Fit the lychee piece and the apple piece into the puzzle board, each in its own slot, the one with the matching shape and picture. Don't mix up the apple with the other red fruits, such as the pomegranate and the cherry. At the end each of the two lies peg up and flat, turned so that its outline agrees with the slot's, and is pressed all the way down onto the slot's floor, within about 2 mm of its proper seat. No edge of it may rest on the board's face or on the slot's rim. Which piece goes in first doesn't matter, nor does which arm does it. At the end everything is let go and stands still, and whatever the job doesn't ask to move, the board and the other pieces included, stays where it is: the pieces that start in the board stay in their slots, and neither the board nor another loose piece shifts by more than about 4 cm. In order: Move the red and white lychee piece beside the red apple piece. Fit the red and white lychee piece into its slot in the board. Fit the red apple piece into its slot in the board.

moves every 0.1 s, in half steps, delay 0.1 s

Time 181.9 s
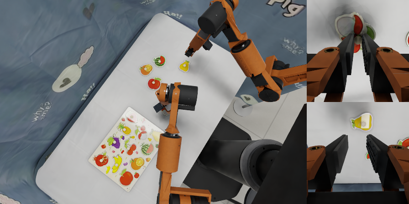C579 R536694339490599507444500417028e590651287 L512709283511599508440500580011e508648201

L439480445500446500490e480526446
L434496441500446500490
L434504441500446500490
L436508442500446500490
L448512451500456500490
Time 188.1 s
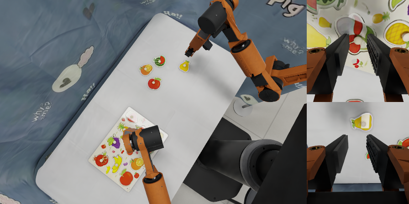C579 R536694339490599507444500417028e590651287 L483720256503599512402500522028e513659180

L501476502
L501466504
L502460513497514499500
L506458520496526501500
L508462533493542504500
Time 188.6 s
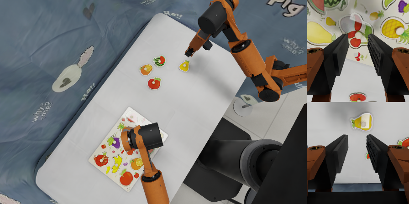C579 R536694339490599507444500417028e590651287 L483712257504599511404501528028e511657184

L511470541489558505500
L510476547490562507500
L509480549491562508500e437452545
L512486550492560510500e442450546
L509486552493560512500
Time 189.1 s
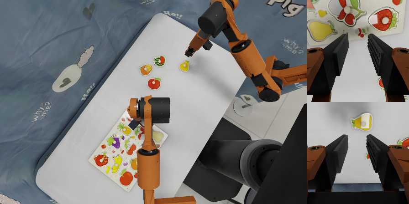C579 R536694339490599507444500417028e590651287 L487705270500600499438500579028e498646198

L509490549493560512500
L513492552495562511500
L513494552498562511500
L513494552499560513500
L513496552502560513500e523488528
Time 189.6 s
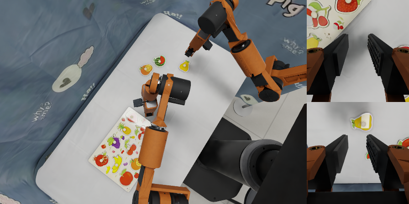C579 R536694339490599507444500417028e590651287 L490704284488599498494501600028e493636209

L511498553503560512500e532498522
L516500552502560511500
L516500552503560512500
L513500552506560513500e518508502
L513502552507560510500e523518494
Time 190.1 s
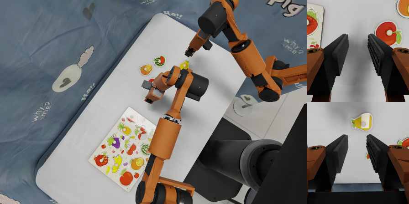C579 R536694339490599507444500417028e590651287 L494704298479597512553501585028e496634213

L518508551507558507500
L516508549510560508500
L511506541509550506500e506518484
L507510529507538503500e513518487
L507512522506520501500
